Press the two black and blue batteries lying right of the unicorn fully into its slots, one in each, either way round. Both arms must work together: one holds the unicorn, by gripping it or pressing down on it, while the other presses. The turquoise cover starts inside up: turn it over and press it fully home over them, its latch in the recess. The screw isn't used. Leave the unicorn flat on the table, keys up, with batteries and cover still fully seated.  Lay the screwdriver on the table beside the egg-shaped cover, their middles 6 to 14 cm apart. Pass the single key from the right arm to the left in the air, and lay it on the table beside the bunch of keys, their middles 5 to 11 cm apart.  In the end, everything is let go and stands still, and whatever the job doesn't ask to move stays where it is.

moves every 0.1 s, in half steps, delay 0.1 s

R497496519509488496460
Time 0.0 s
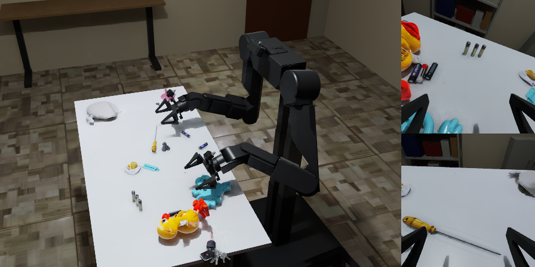C535 R449778689411534470468500595099e555791738 L486778580411534469459470586099e595772564

R499494538520476491460 L501496497
R489490566529474496460 L501496497
R485486567528474499471
R489494555526472495487
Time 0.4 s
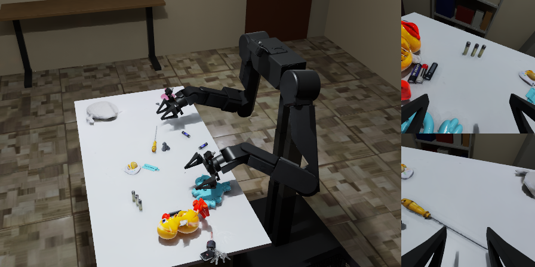C535 R449779695419544460452491587044e550787751 L486778580411534469459470586099e595772564

R489500555527474493500 L501498497
R486502560527474493500
R487502557527474493500
R485504563529476492500
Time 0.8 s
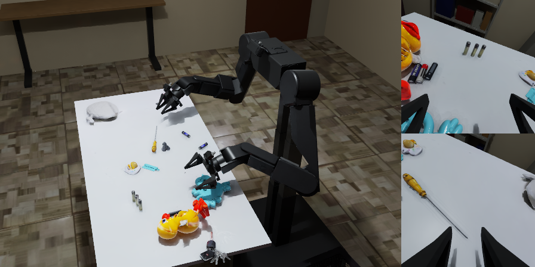C535 R449778704431555452434480572036e542776769 L486778580411534469459470586099e595772564

R486502558527474493500
R487504557527474493500
R489508557527474491500
R490510554527474491500
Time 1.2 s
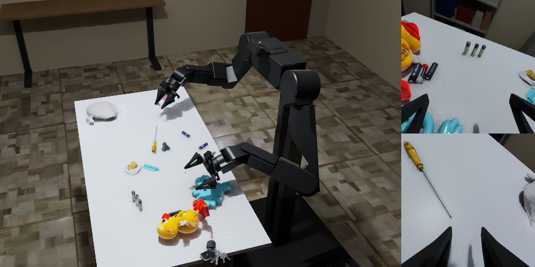C535 R447778714444566450420472553036e535762783 L486778580411534469459470586099e595772564

R490508559527474491500
R490506559526474489500
R488506559527474491500
R487506557527474491500
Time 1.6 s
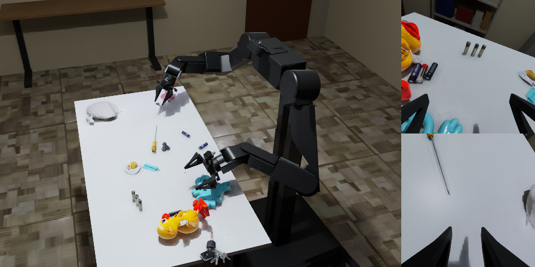C535 R447779723459578452409469529036e527748790 L486778580411534469459470586099e595772564

R488506559527476491500
R488506559527476491500
R487506562527476491500
R487506562528476490500
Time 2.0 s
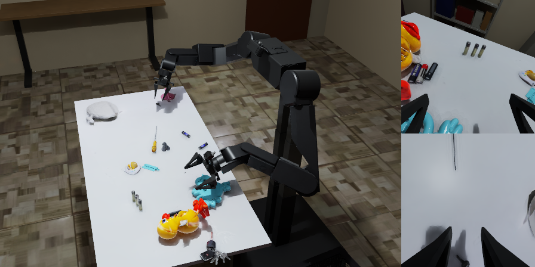C535 R446779732473587459404471503036e520738792 L486778580411534469459470586099e595772564

R487504562527476491500
R488504559527476493500
R489506555525478492500e466464491
R489506546522476491500e461426501
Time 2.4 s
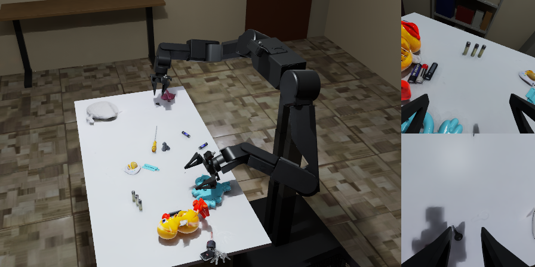C535 R445780743485595472405478479036e513731791 L486778580411534469459470586099e595772564

R495504554528474490500
R496504562532474493500
R499514539527470493500
R507528517524470490500e464440483
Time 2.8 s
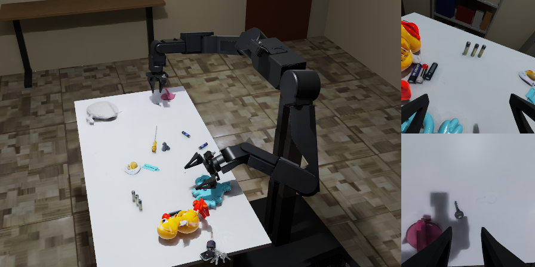C535 R442782752494599486409489460036e505719790 L486778580411534469459470586099e595772564

R508528518523476492500
R506524525517484495500
R509520520514488496500
R505516513510494498500
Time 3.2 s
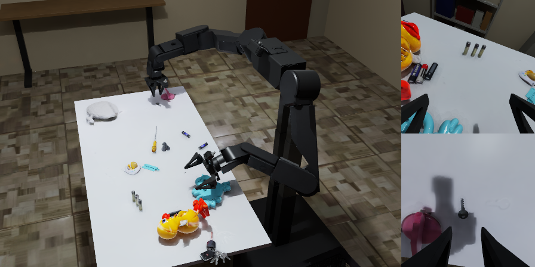C535 R443787755500600497416498446036e500711786 L486778580411534469459470586099e595772564

R504516505
R503518503e495490498
R506516504e497486497
R506512508
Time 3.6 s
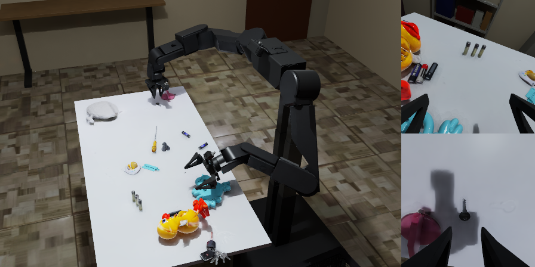C535 R443789755500600499418500443036e499710786 L486778580411534469459470586099e595772564

R498508510
R501508508
R505508507
R504506505
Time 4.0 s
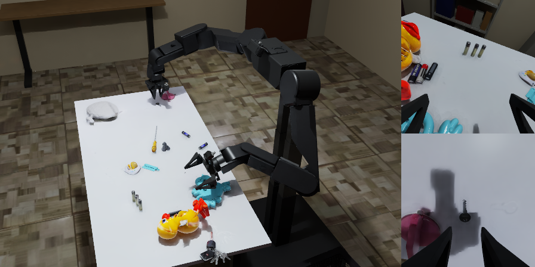C535 R443790755500600499418499443036e498710785 L486778580411534469459470586099e595772564

R506506504
R506506504
R505506502
R503504503
R503504503
R502502504
hold
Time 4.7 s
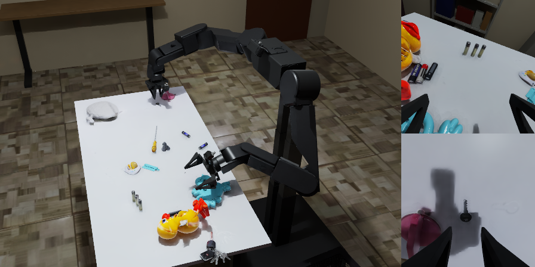C535 R443790755500600500417500444036e498710785 L486778580411534469459470586099e595772564

hold
R498516505500502500500
R496526510500504500500
R498526510
R503528507
R501526502500502500500
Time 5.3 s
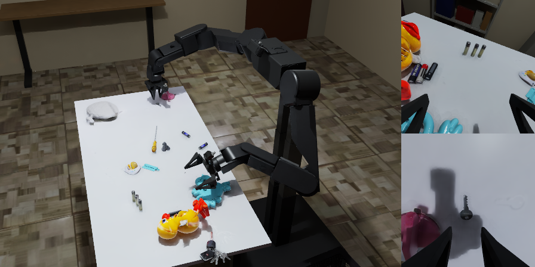C535 R442793758499600500416499446036e498710785 L486778580411534469459470586099e595772564

R504526498
R504524494e489500489
R498512490e487494490
R499512498
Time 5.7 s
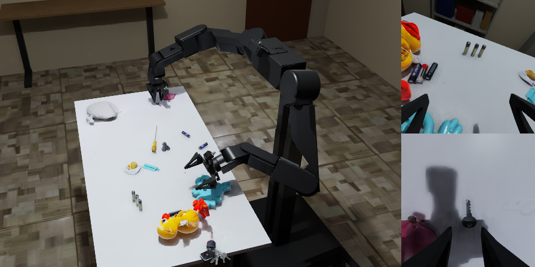C535 R443798759500600499415500447036e498711785 L486778580411534469459470586099e595772564

R488504492
R492508491
R493506488
R495504489
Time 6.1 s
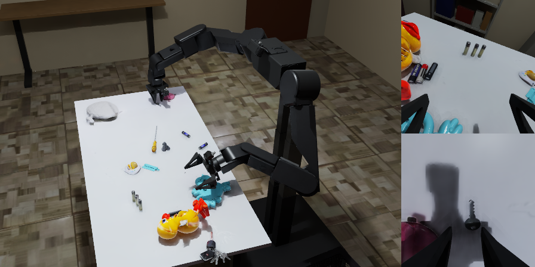C535 R443799760500600500415500447036e497711784 L486778580411534469459470586099e595772564

R496502491
R498502490
R496502491
R496502491
R499502492
R498500496
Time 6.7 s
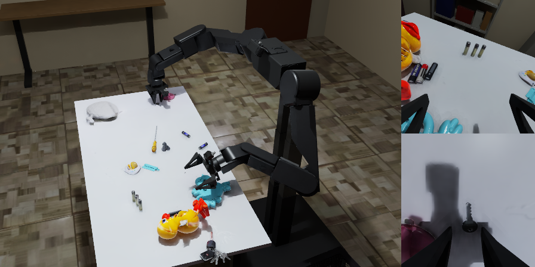C535 R442799759500600499415499447036e497711784 L486778580411534469459470586099e595772564

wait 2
R498502496
R497504493
R499508494500500500494
R504510500500502500494
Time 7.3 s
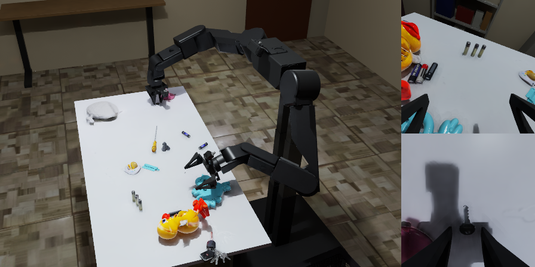C535 R442800758499600500416499446035e496712783 L486778580411534469459470586099e595772564

R506506504
R510506502
R508504503
R508506503
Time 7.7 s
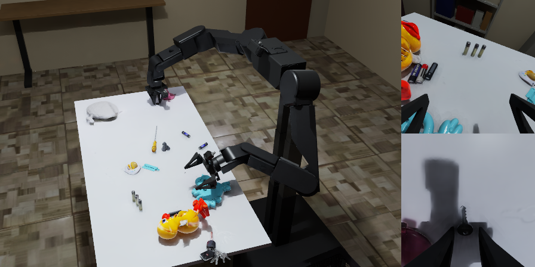C535 R442800758498600501416499446030e496712783 L486778580411534469459470586099e595772564

R508504503
R508504503
R508504503
R508504503
R507504501498500496495
R507504501498500496495
R503504503502500499494
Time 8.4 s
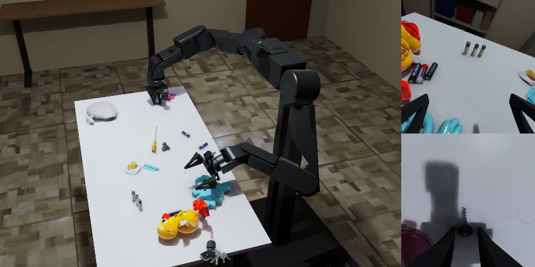C535 R442800757499600499415499447027e496712783 L486778580411534469459470586099e595772564

R502502504502500499494
R502502504500500500494
R501502502500498500494
R500502500500498500494
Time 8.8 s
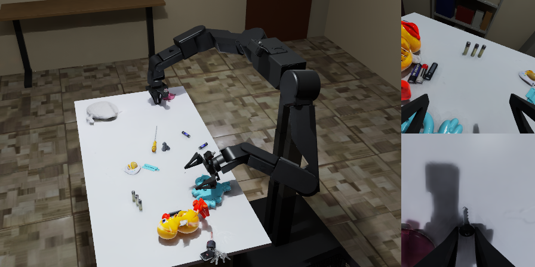C535 R442800758500600499415499447019e496712783 L486778580411534469459470586099e595772564

R500502500503498501494
R500504500503498501495
R500504500500500500495
R503504501500500500507
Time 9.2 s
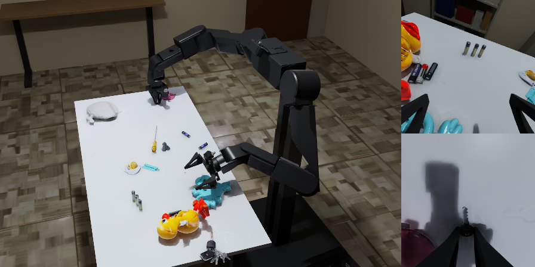C535 R442800758499600499415499447018e497712784 L486778580411534469459470586099e595772564

R502502499
R502502499
hold
hold
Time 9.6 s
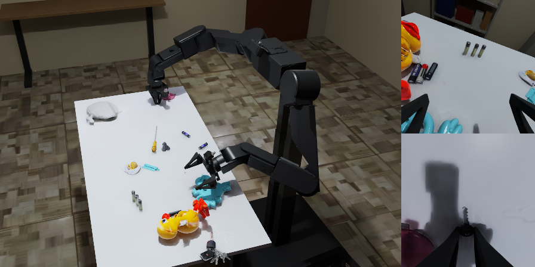C535 R442800758499600499415499447018e497712784 L486778580411534469459470586099e595772564

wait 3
R501474493497500497500
R503444486493502494500
R494448485
R486436478487502499500 L498492510501510502460
R497428473482506493500 L494484518502522506460
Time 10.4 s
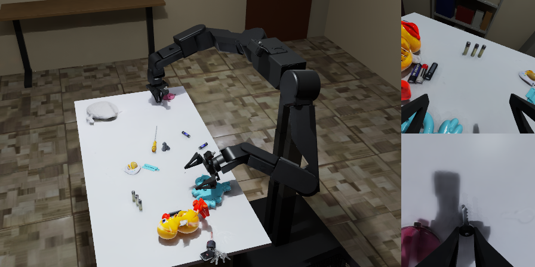C535 R445796755505600496415502448018e496710784 L486778581411534471460470587093e595771564

R492412471480506493500 L497480514501524506460
R498428455477506492500e497462499 L502478506498522505460
R500444444480506493500e491474493 L500482515501526506470
R503456445483506490500 L500482515501524506486
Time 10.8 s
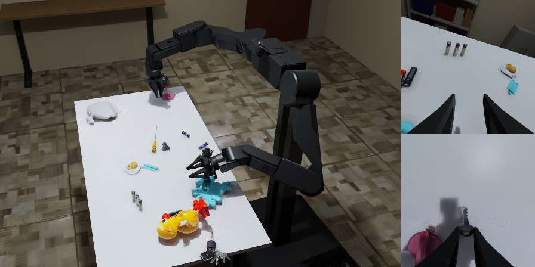C535 R447784747513597480413502451018e496706784 L484774586405530489479467592027e597768560

R505464435481506491500 L499484507498520505500
R500470422478506494500 L495484509500522504500
R503476416476504490500e481496482 L492484506500522504500
R506492452488502492500e482484484 L492490491497512503500
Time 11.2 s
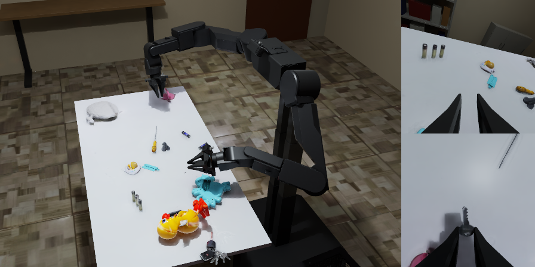C535 R449778733519592465411502455018e495705782 L484771592404525508498464593019e599764557

R503490462493502494500 L491488493497510503500
R500468439482506494500 L491486504500518504500
R504474429481504491500 L490482507498522505500
R500480448487502495500 L492490492497512503500
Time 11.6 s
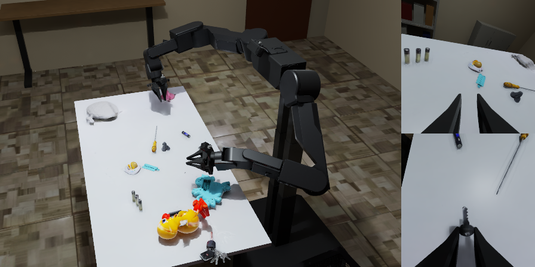C535 R453777723526586455410505458018e492705780 L483768595405522521512464592019e599761554

R499480451490502496500e481476480 L494494496499512503500
R504470438483506492500e482472479 L493492509500520504500
R507468430483502490500 L490486507498520505500
R505480450487498495500 L491494495498510501500
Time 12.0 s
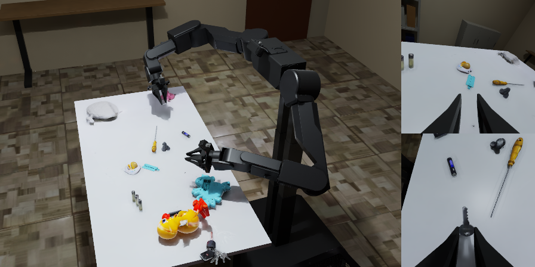C535 R455774712530578445408508462018e490703777 L482764598408517534526464590019e598758552

R507482449488500497500 L494498501498512501500
R509478435483504492500 L494494511499520503500
R520478424482500488500 L488488507500520504500
R515484439487498495500 L490494496499512503500
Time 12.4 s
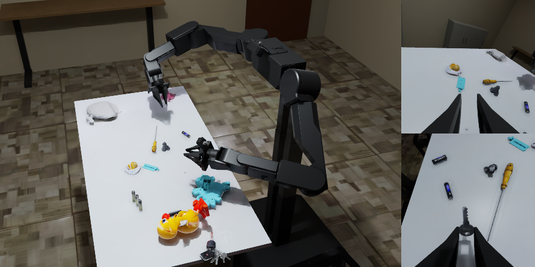C535 R456772701532569436407510464018e487704774 L481762601412514546539465585019e595756550

R516482441487498495500 L491498499498514501500
R519478433481502491500e484498477 L493494509499520503500
R523480421480500489500 L488486507500522504500
R524486444488496492500 L488494498501512502500
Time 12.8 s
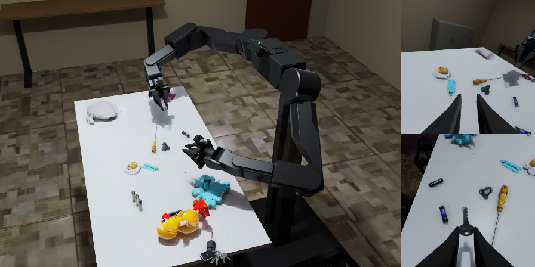C535 R459770689533560427406511467018e485704770 L481759605419511558552466578019e592754549

R517480443486498493500 L487498501499512503500
R514474435481502491500 L491494515501520502500
R522476419478500490500 L485486515502522504500
R525486442485496491500 L484490509502512504500
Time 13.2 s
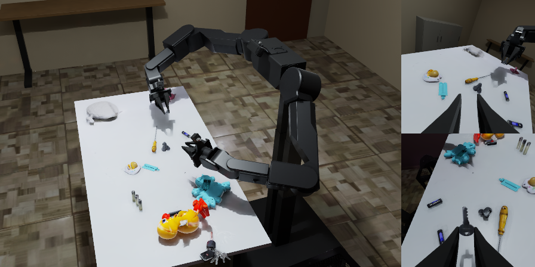C535 R461766678534549420406514468018e482706766 L480757606428509568563468571019e587752547

R522482445486498493500 L486496513501514502500
R516472435481504491500 L493492520502520504500
R525472420477500488500e488534471 L484482518502522506500
R526480439483496492500e490530476 L486490513503514503500
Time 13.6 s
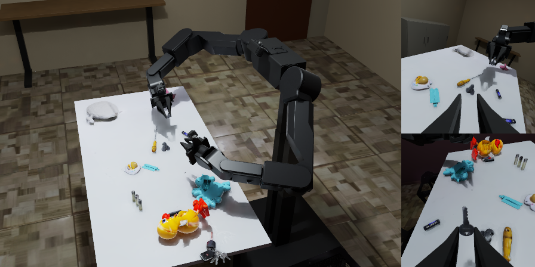C535 R463764667535538414406517469018e480709762 L480754610437506578573470561019e581751547

R521480441483498492500 L482494510501514502500
R516472435481502491500 L490492517502520504500
R522470419476502489500 L482484519502522506500
R524478440483498492500 L486490513503514503500
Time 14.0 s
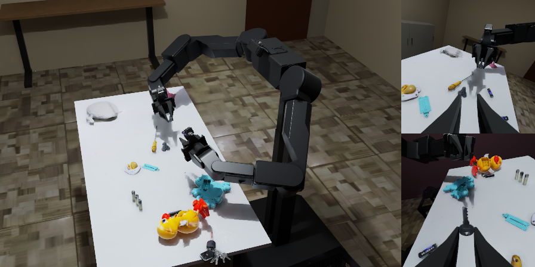C535 R466762655534526410407520470018e478715757 L479751613449504586582472550019e574750548

R524480444485498491500 L484500513501514502500
R515472437481504491500 L489498520502520504500
R523474427478502490500 L480494524502520504500
R527478441483498492500e495536467 L484496518503514503500
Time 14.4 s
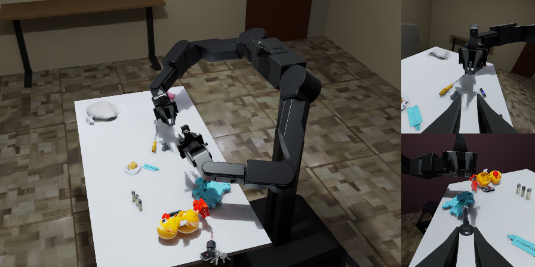C535 R468759644533513406407523471018e477720752 L478750617461501592589474538019e567749550

R519482462487498495500e500528478 L483502522
R506482473490500496500 L484504529
R505486476493500499500 L488500538500504500500
R505482476493500499500 L491498536
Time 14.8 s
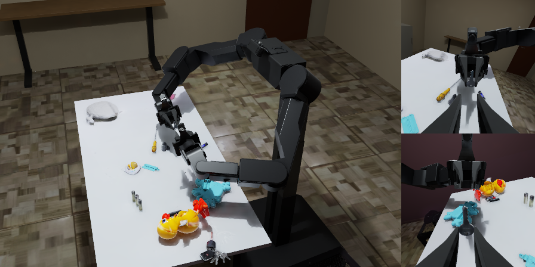C535 R472758637533506406408525469018e476725747 L475750620464500593590474535019e562750552

R506486482493498499500 L491496530
R505486485493498499500 L493496525
R504488483 L497496523
R502488484496500500500 L498494525
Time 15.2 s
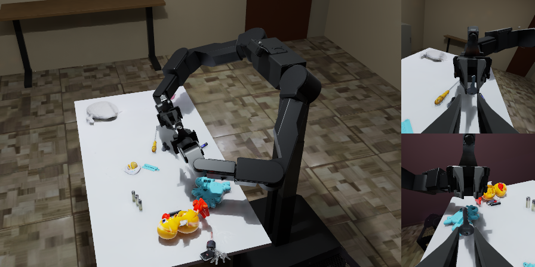C535 R473757635533502406409526468018e476726746 L473750624464500593590473534019e559751554

R500488485 L498494527501506502500
R501488487 L498494525501506502500
R500488489 L497494519
R499488492 L498494510
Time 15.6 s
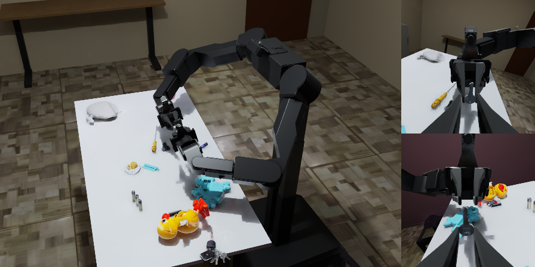C535 R473757633533502406409526468018e476727745 L473750627466500594591474533019e558751555

R498488494 L501496506
R498488494 L498496505
R499490494 L498498505
R498492496 L498498505
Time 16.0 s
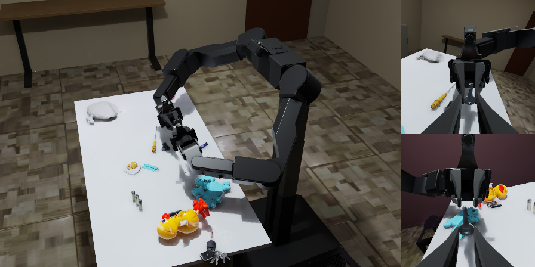C535 R473757633533501406409526468018e476727744 L473750627466500594591474532019e557751555

R499494498 L500498504
R497496499
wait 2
L500502511500500504500
L500504520499498507500
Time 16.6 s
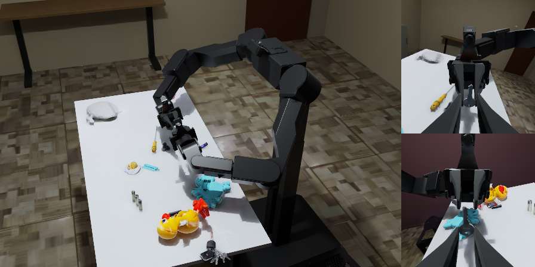C535 R473756632533501406409526468018e476727744 L473750628467500594591475532019e557752556

L500502522501498508500
L503502518
L504504514
L503504512
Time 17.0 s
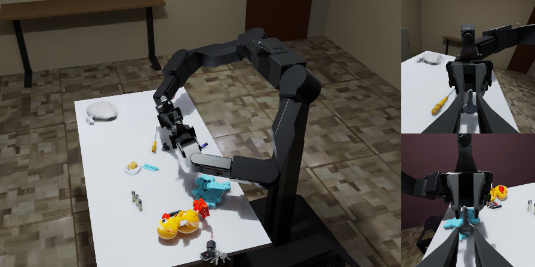C535 R473756632533501406409526468018e476727744 L472751632466500594592479533019e556754558

L501502513
L499500513
L502500510
L504500505
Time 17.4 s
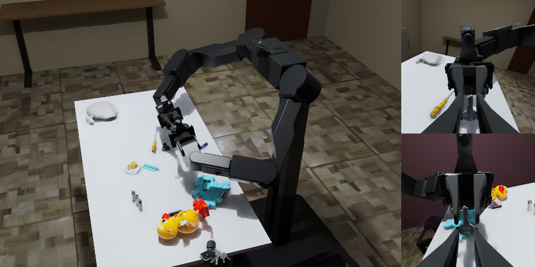C535 R473756632533501406409526468018e476727744 L471750634466500594592479533019e555754559

L504504500
L503504501
L503504501
L504504500
L504504500500500500480
L503502501500500500480
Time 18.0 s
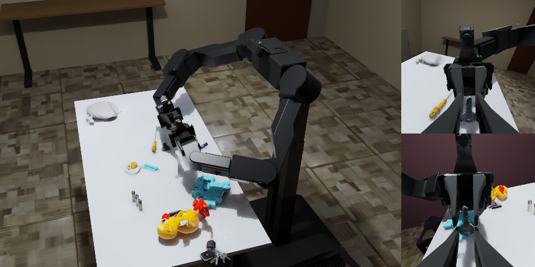C535 R473756632533501406409526468018e476727744 L472751634466500594592479533013e555755559

L500498500500500500492
L500498500500500500495
L502498499500502500495
L502498499500502500495
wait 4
R498500501497500499514
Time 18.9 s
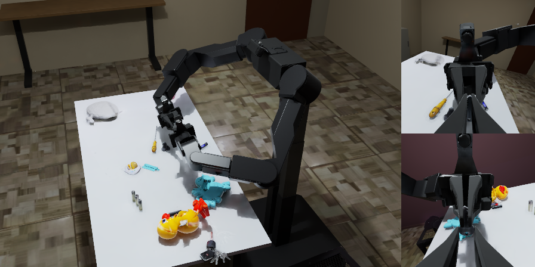C535 R473756632534501406409526468018e476727744 L472751634466500594592479533005e555755559

R498500501497500499512
R496502502501502502508
L495500498
R505500502
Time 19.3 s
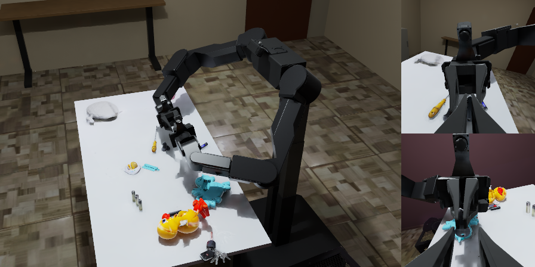C535 R472756632532499405409525469029e476727744 L472751634466500594592479533005e555755559

R503502503
R490504528503500501500 L510502472497498499495
R478508551505500502500 L520504444497496497495
R464514563509504505500 L524510429494492496495
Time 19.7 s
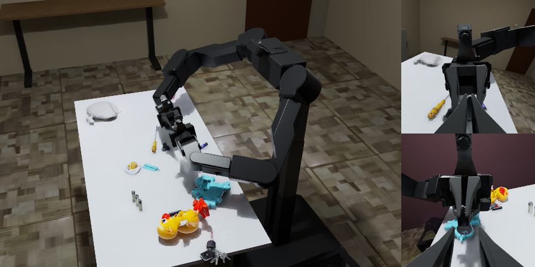C535 R473756634534499406409526467029e476727745 L473750633467499594592478532005e556754558

R459524552517508508516 L528518423489488489495
R464528533524508510516 L534514431488488488495
R473522522524506511509 L538520432486488487495
R479510518514506507500 L530516453492492491495
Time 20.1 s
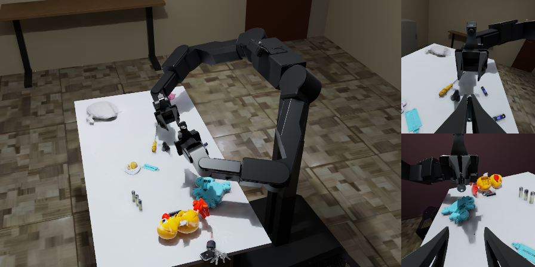C535 R468761641532513406407525472043e477724750 L477752619460508591588476541005e565749550

R479512522513506505500 L529514455489492489495
R482520523520504507500 L531514445488488488495
R478520525524504510500 L539514429486486487495
R480506519514504507500e504490516 L530518444489490489495
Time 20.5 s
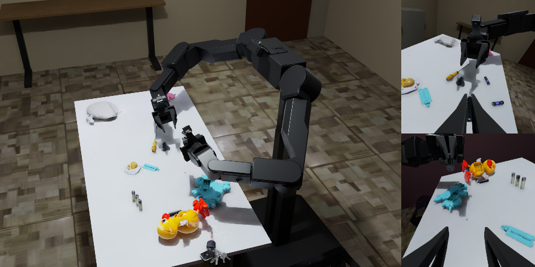C535 R464766644528527408405523478044e476721751 L481753608454518587583473549005e573743545

R480508519513506505500e504494516 L527512452490492491495
R478514520517506508500 L529512446488490488495
R479522526521506508500 L538514432487486486496
R485516521516504506500 L530514444489488489496
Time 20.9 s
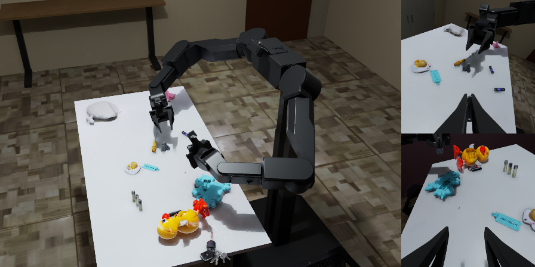C535 R461769647524539411403520483044e476719752 L486755597450527582577471556005e581737540

R483510520514504507500 L529514451491490489496
R479518522519504509500 L529512446490490487496
R475524528524506510500 L536516432486486487496
R481514521517504508500 L528514443489488489496
